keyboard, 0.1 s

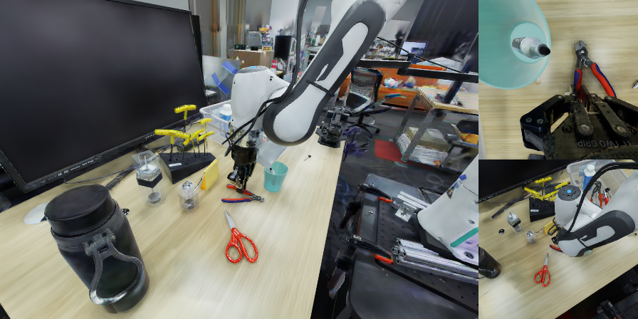R 30 405 459, 0 100 0, -53 0 -85, 13. Camera 420, 3 54 84, 100 -6 0

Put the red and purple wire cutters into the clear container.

> r5 x13
